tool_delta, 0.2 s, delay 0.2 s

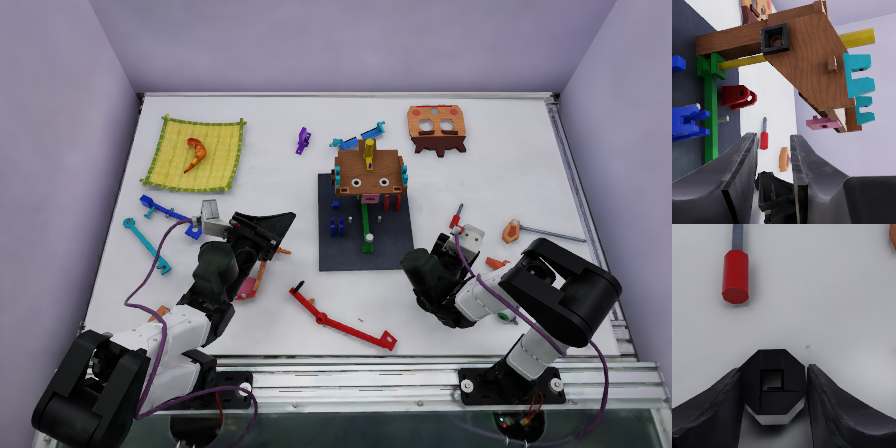R 273 928 457, 47 25 85, 87 2 -49, 32. L -90 792 454, 38 7 92, 29 -96 -5, 19. Camera 954, 1 87 49, 100 -1 0

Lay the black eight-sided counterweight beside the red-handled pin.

R500500500500500500517 L500500500500500500499
